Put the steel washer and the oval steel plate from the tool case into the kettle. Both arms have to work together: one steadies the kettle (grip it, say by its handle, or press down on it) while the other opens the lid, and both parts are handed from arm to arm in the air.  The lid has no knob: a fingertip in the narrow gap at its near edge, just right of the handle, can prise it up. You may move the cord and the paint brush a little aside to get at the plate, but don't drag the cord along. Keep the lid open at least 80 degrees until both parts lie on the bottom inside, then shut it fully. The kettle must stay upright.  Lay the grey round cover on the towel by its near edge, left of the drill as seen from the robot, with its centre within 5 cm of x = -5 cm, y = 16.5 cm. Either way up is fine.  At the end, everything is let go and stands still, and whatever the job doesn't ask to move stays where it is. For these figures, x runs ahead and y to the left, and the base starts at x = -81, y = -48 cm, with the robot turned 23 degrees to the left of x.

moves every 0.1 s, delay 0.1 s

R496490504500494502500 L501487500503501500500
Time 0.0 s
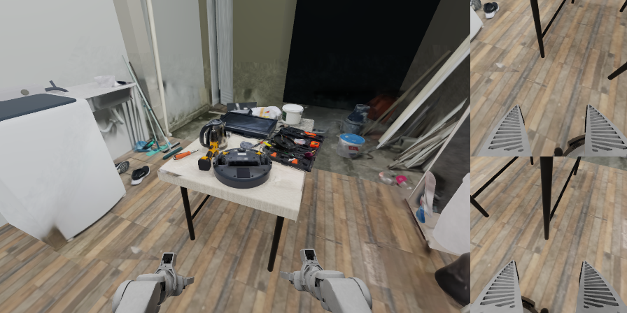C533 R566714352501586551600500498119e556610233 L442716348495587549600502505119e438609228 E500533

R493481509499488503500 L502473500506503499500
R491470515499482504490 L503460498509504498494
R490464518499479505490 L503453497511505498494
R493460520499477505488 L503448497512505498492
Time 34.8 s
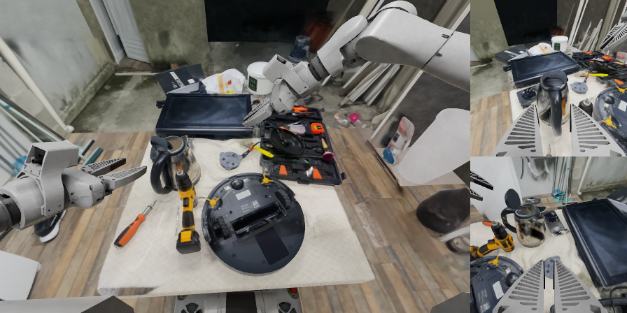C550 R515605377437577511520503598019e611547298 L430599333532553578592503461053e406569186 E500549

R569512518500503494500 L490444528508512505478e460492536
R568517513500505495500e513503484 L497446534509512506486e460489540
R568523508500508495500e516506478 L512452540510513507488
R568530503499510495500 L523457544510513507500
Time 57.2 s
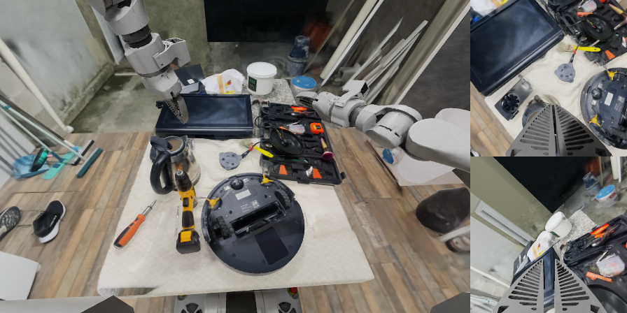C548 R563599411467534588568573497018e629558259 L461595374513598515579499439001e407489301 E500549

L477513495494497506500
R501498502 L481514495495498505500
R501498502 L484512497496498504500
R501498502e496510498 L491507500
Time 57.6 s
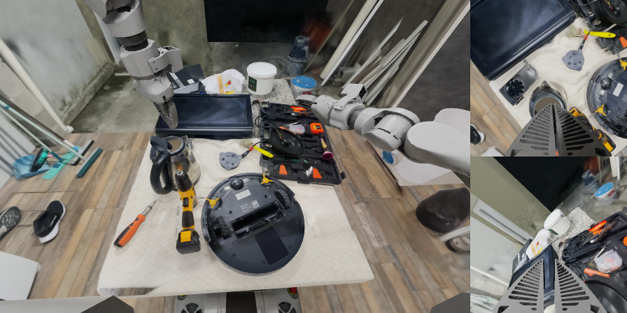C548 R563599411467534588568574497018e628560258 L453600371506600507582499443001e412485303 E500549

Re496509498 L496503501
R499507497 L499501501
hold
R501497502
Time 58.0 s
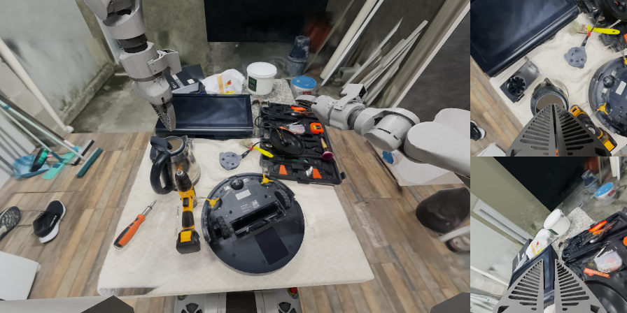C548 R564600411467535588568573497018e628562258 L452601371505600507582499443001e413484304 E500549

R500497502
R500498501
hold
hold
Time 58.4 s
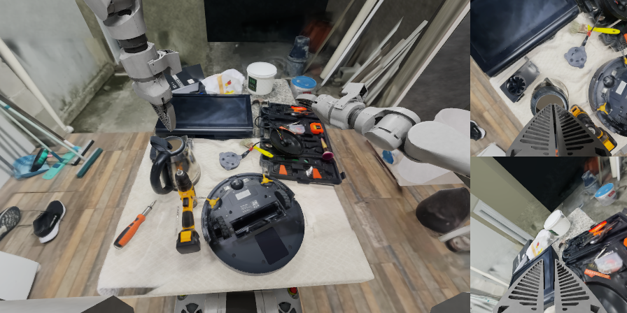C548 R564599411467534588568574497018e628562257 L452601371505600507582500443001e413485304 E500549

hold
hold
L498506499
L496513498
L495520497
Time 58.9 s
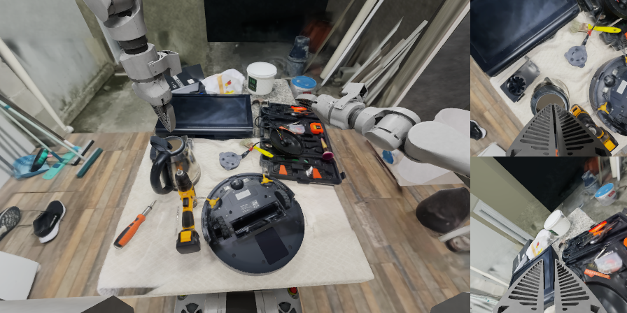C548 R564599411467534588568573497018e628562257 L452603370505600507582500443001e413485304 E500549

L494524496e498500499
L494526496e500498500
L500521501
L502522501
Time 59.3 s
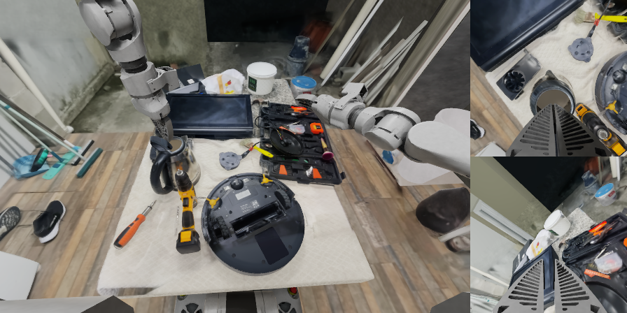C548 R564599411467534588568573497018e628562257 L449612369504600507582500443001e412487304 E500549

L500525499
L500525500e504504506
L501524500e507503506
L505516504
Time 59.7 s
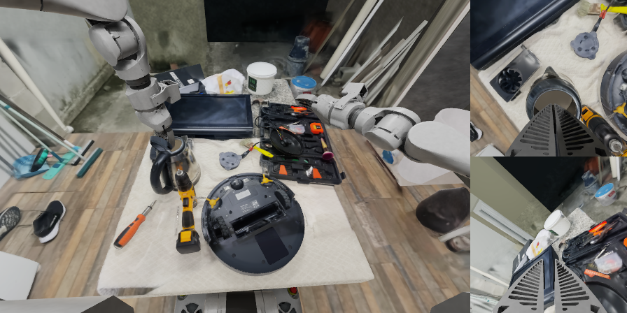C548 R564599411467534588568573497018e628562257 L448622368504600507582500443001e412489306 E500549

L504514503
L502511500500500499514
L501505500500500499506
L501502500
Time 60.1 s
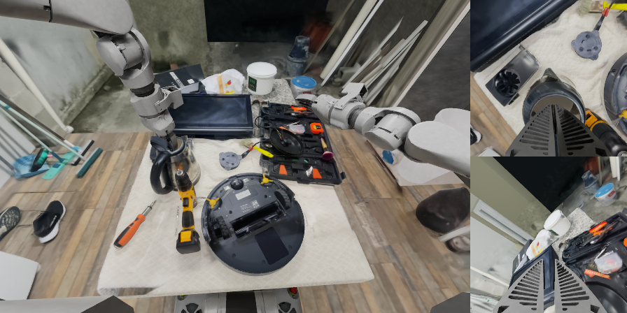C548 R564599411467534588568573497018e628562257 L449625369505600507582501443007e413490307 E500549

L502501500
L502501500
L502501500
hold
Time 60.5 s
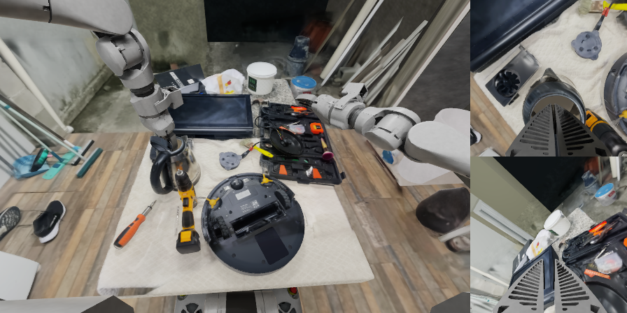C548 R564599411467534588568573497018e628562257 L449625369505600507582500443002e413490307 E500549

L501501500500500500506
L500501500500500500506
L500501500500500500505
hold
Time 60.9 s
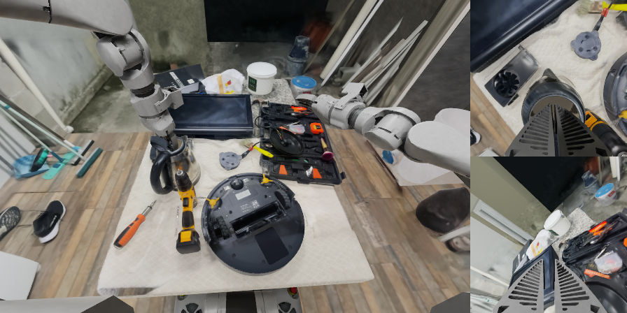C548 R564599411467534588568573497018e628562257 L449626369505600507582500443005e413490306 E500549

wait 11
L500491500
L500483501
L501472501
L503466501
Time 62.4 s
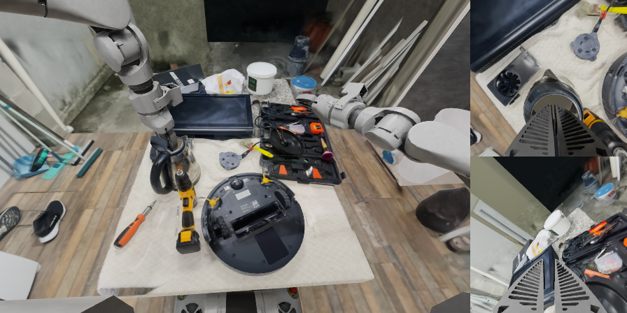C548 R564599411467534588568573497018e628562257 L449620369505600507582500443005e413487305 E500549

L507460505502501499500
L511457507503502498500e507473488
L519459510504503496500e509474488
L527460517506505495500
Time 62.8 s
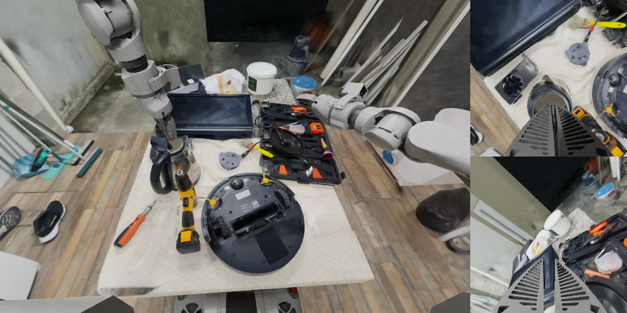C548 R564599411467534588568573497018e628562257 L453606371508599510581499441005e414481302 E500549

L536472521508507494500
L540483524508509493500
L547496526509511491500
L550505527509513491500
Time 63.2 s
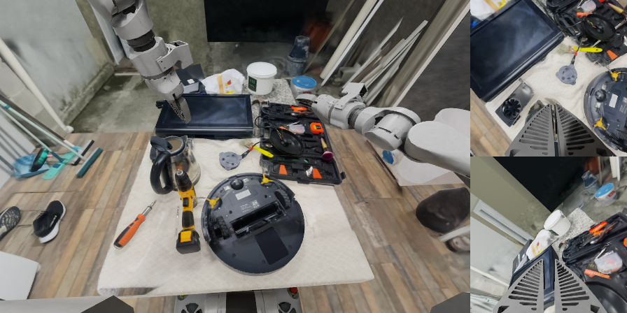C548 R564599411467534588568573497018e628562257 L469597380520596520573499432005e416478301 E500549

L553511525508513490500
L553513525508513490500
L550521522507511491495
L548527519506509492495
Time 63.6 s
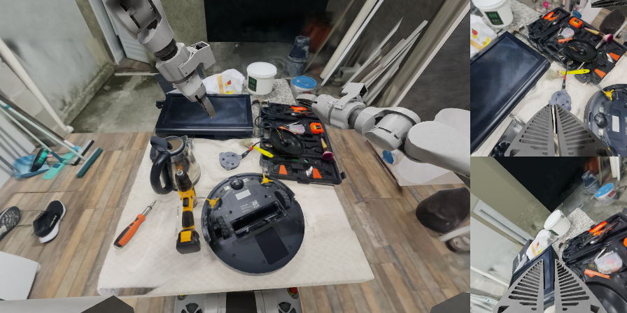C548 R564599411467534588568573497018e628562257 L489601390536589527561499420000e417485306 E500549

L546536513505508493500
L544541510504507493500
L542545508503506493500e511543522
L541547509503505494500e513547520
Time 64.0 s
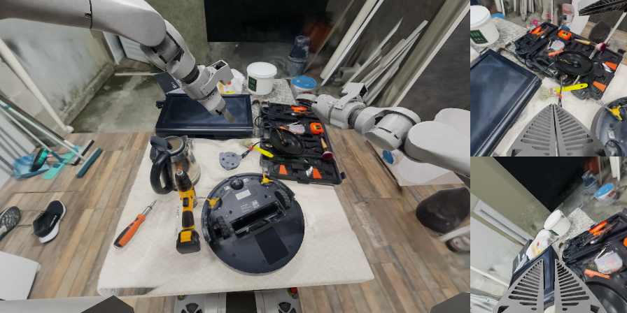C548 R564599411467534588568573497018e628562257 L507615396548583529552500415000e422497314 E500549

L538550505502504494500
L537548504502505494500
L533539505502505495500
L529532503502504496500
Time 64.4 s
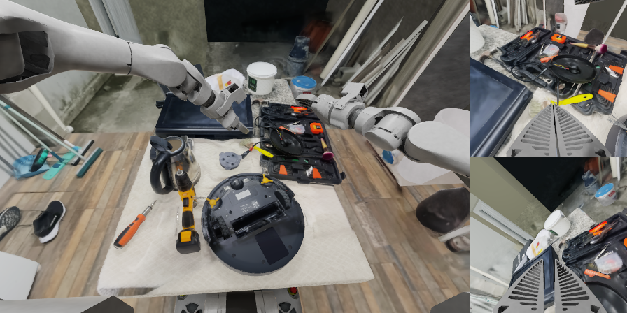C548 R564599411467534588568573497018e628562257 L521632399555578529547499412000e428512320 E500549

L517518501501502498500
L508507499
L502500501
hold
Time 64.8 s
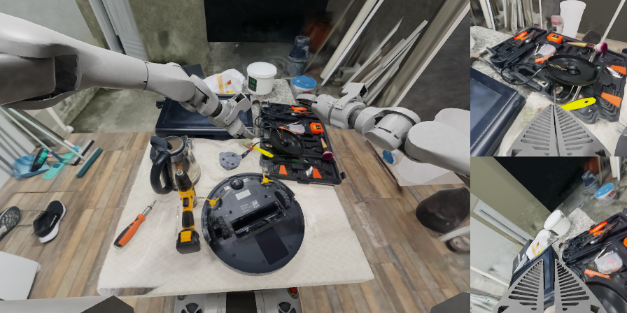C548 R564599411467534588568573497018e628562257 L525636399557577529546499411000e432518321 E500549

hold
hold
L508502501499499500500
L514504501497497500500
L518508500496495500500
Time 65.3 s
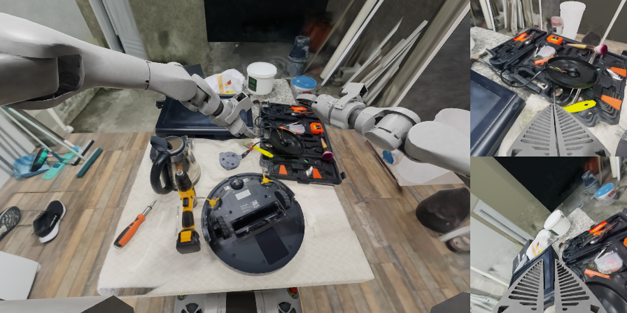C548 R564599411467534588568573497018e628562257 L528636400557577529547497412000e435518322 E500549

L519510501495495501500
L518511500495496501500
L516509500496496501500
L509507499497497500500
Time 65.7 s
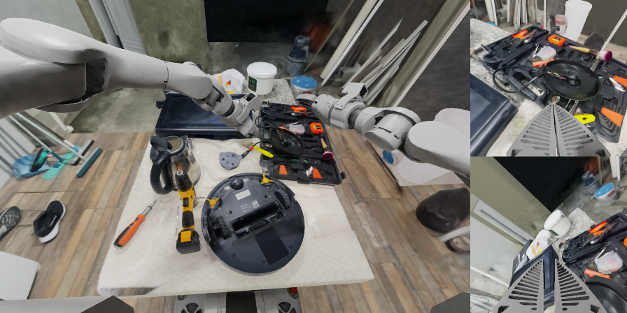C548 R564599411467534588568573497018e628562257 L535639400556578528553492416000e441520323 E500549

L502504499
L498503499
L499502499
L499502499
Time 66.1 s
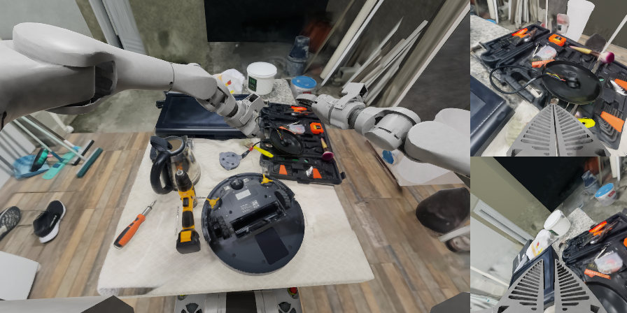C548 R564599411467534588568573497018e628562257 L536639400555579528554492416000e443521323 E500549

L499502499
L500501498
hold
hold
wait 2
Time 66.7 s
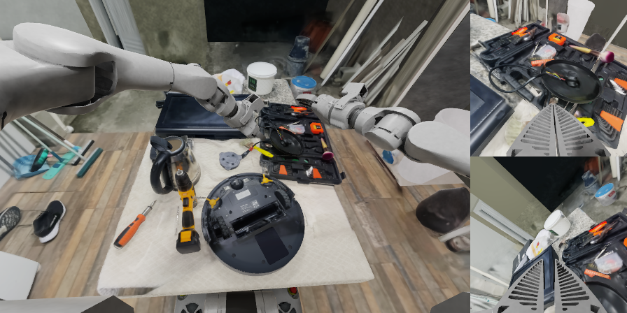C548 R564599411467534588568573497018e628562257 L536640400555579527554491416000e443522323 E500549

L503504500502501500500
L506506499503503499500
L513511498505505498500
L517514496507506497500
L519515496506505497500
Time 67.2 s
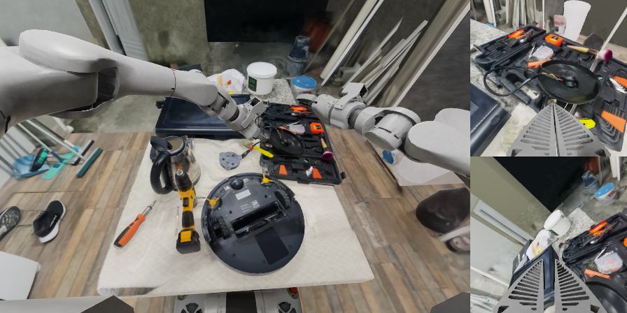C548 R564599411467534588568573497018e628562257 L540643399558576529549496413000e444525323 E500549

L518515497505504498500
L515514501503502499500
L513513503
L512512504
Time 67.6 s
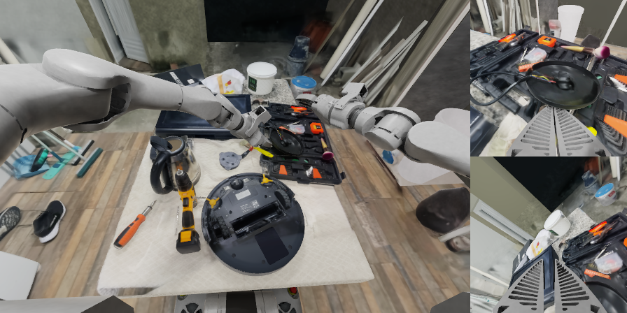C548 R564599411467534588568573497018e627562257 L545648399560574530547498412000e448530323 E500549

L512510503
L509508502
L506505501
L504502502
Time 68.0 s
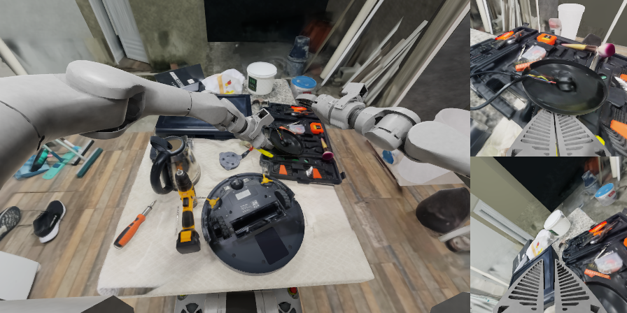C548 R564599411467534588568573497018e627562257 L548652400560574531547498412000e452533323 E500549

L503501503
L503500505
L503500507
L503500508
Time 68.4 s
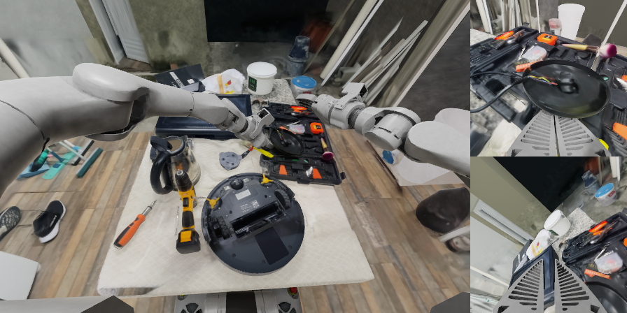C548 R564599411467534588568573497018e627562257 L548652401560574530547498411000e454534322 E500549

L503500508
L503500506
L502501505
L501499502
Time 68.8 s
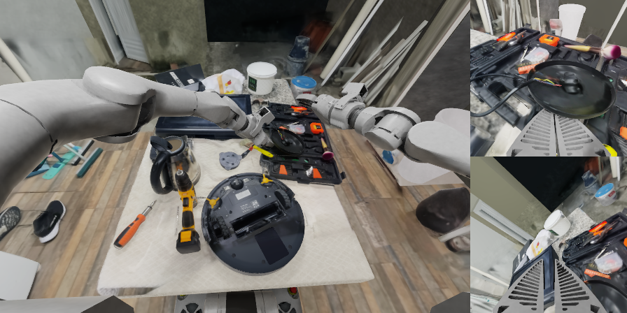C548 R564599411467534588568573497018e627562257 L549652403561574530546498411000e456535322 E500550

L500497500
L497494498e486498502
L493492499e482496503
L486496499
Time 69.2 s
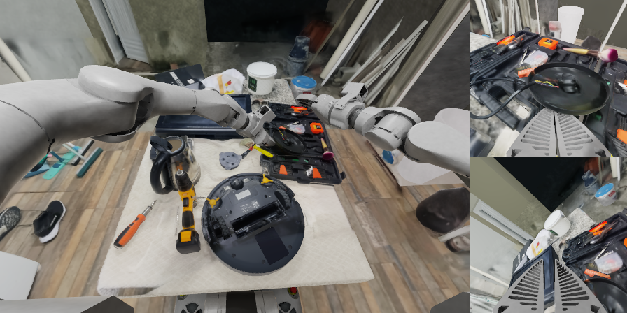C548 R564599411467534588568573497018e627562257 L549649402561573530546498411000e454534322 E500550

L484494501
L483494506496496503500
L482497507492492504500
L489498510493494503500
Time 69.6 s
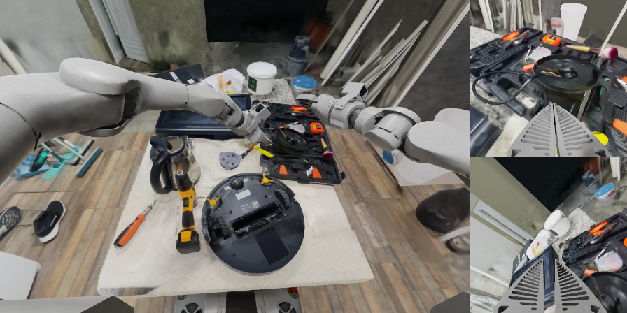C548 R564599411467534588568573497018e628562257 L543647403558576529551494414000e452531323 E500550

L494500511495496502500
L499501509498501502500
L502502505501505502500
L504504501503509503500
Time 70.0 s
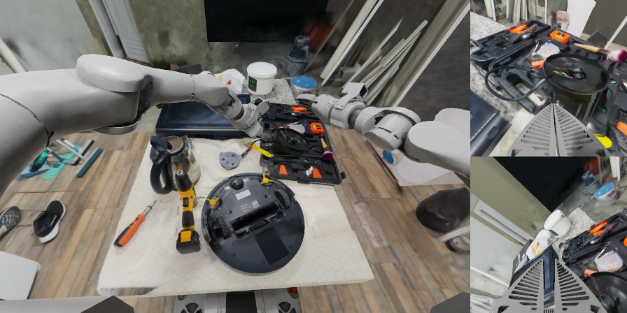C548 R564599411467534588568573497018e627562257 L541648406555579526551492414000e458531322 E500550

L506503498504511503500
L506501498504510502500
L505501498503508501500
L503500500502504501514
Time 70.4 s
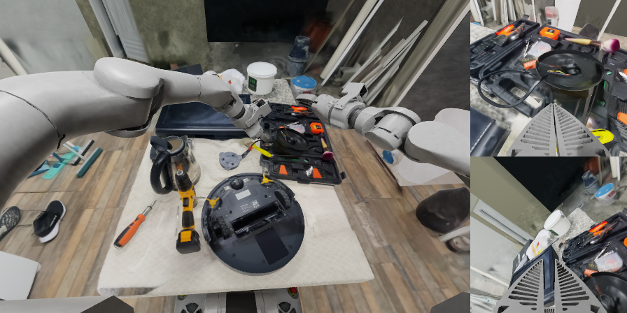C548 R564599411467534588568573497018e627562257 L543649405556580522540498408000e463532322 E500550

L502500501501502500508
L501500501500501500507
L500501502
hold
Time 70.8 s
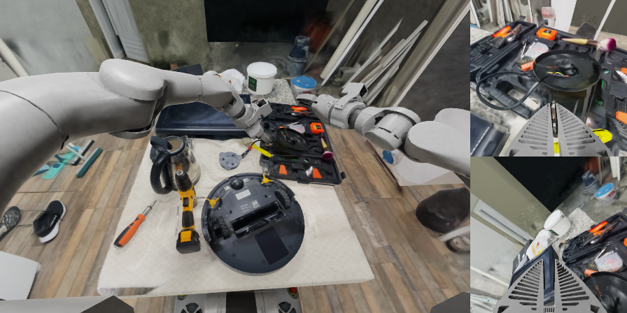C548 R564599411467534588568573497018e627562257 L543648405556580521539498408007e464532321 E500550

hold
hold
L500500501500500500513
L500500501500500500513
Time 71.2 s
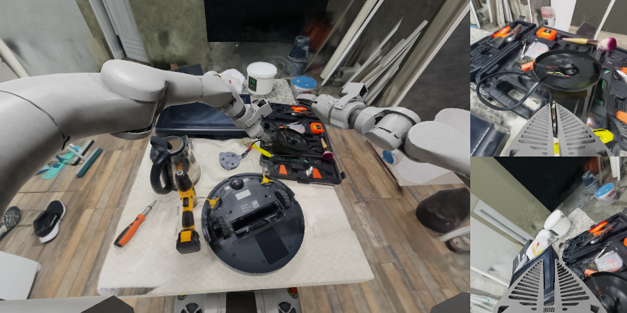C548 R564599411467534588568573497018e627562257 L543649405556580521538498408011e465532321 E500550

L500500501500500500508
hold
hold
hold
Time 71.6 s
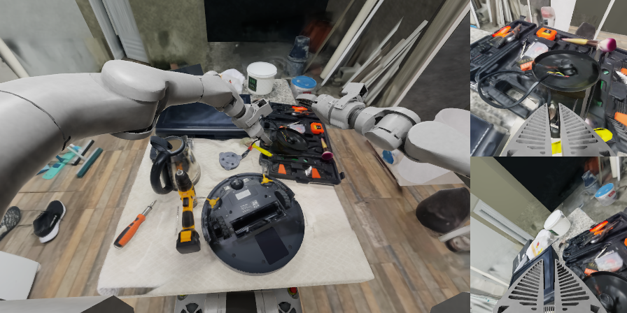C548 R564599411467534588568573497018e627562257 L543648405556580521538498408017e465532321 E500550

L499501501501500500508
L499501501500500500508
L499500501500500500506
Le497500501
hold
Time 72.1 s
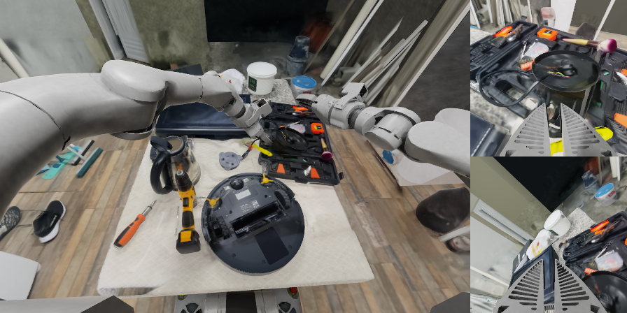C548 R564599411467534588568573497018e627562257 L544648405556580522538499407024e464533321 E500550

L499502499
L499502499
L499502499
hold
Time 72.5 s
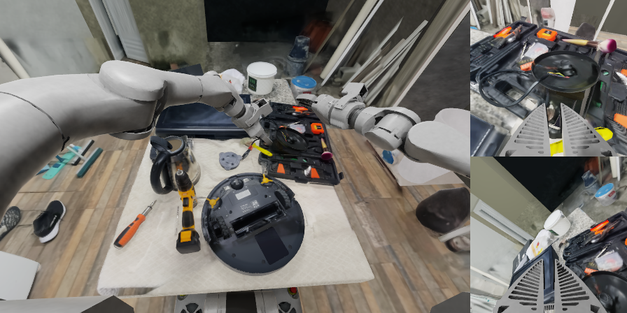C548 R564599411467534588568573497018e627562257 L544648405556580521538498407024e464533321 E500550

hold
hold
hold
L500501501500500500496
L499501502
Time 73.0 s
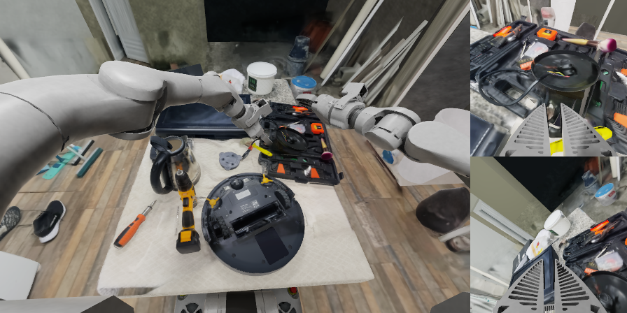C548 R564599411467534588568573497018e627562257 L543649405556580522538498408023e464533321 E500550

L499501503500500500487
L500501504500500500491
L501501504500500500487
L502501503500501500492
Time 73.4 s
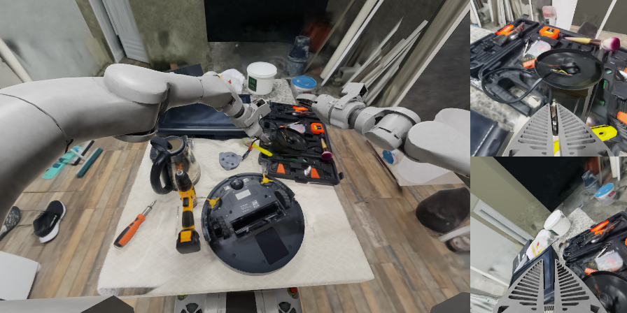C548 R564599411467534588568573497018e627562257 L542649407555580522539498408000e467534320 E500550

L504503501
L506505500
L506505500e509508496
L504504500e507506497
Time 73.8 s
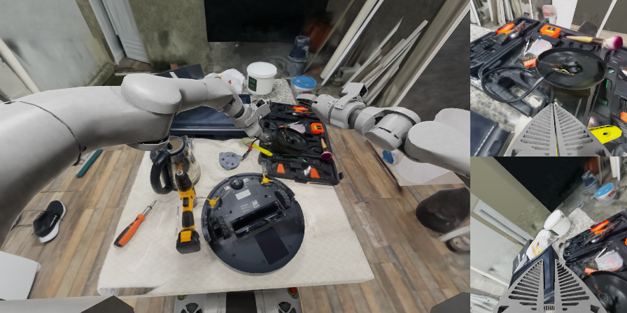C548 R564599411467534588568573497018e627562257 L543650408555580522538499408000e471537319 E500550

L502505496
L503503497
L503502495
L503502494e484493507
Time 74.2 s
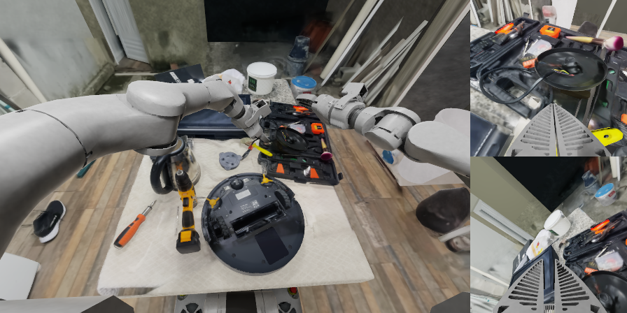C548 R563599411467534588568573497018e627562257 L544651407556580522538499408000e471537318 E500550

L500502494
L499502496
L499501497
L499499497
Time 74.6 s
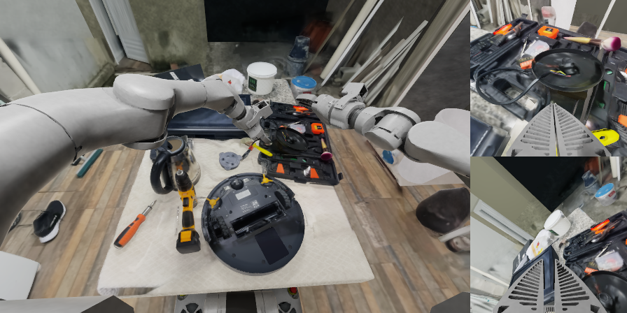C548 R564599411467534588568573497018e627562257 L544651406556580522538499408000e467536320 E500550

L498497498
L498495499
L499495501
L501494501
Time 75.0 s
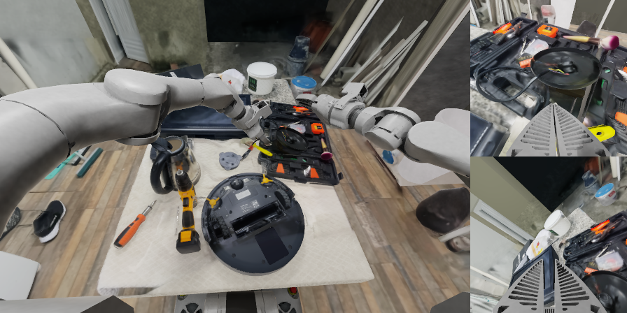C548 R564599411467534588568573497018e627562257 L543650405555581521538499408000e464534321 E500550

L502496501500500499514
L502497501500500499508
L502498501500500499507
L503498501
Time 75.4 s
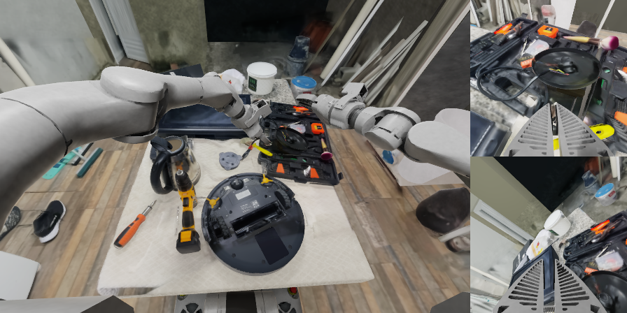C548 R564599411467534588568573497018e627562257 L542650405555581521538499408008e463534321 E500550

L503498501
L503497501
L504498500500500499511
L503498500500500499511
L501499501500500500507
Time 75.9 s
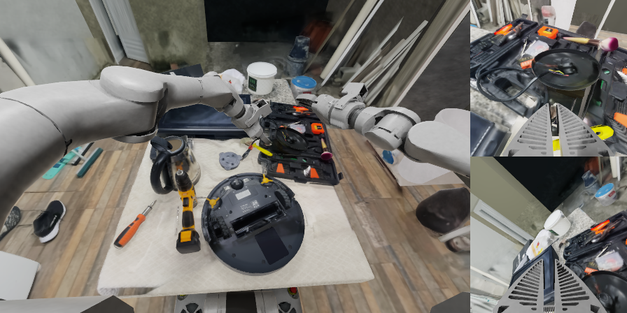C548 R564599411467534588568573497018e627562257 L543649405556580521538498408017e463534321 E500550

hold
hold
hold
L500501499500500500508
